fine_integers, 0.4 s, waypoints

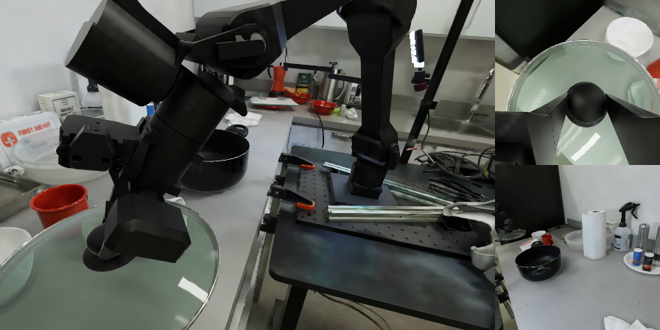R 365 386 177, 46 35 -82, 61 -79 1, 40. Camera 187 549 380, 17 -87 -46, -97 -23 8
36504,38550,17690,-26726,-9190,-8506,3968

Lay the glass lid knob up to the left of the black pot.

36265,41198,11716,-25739,-10648,-8335,0
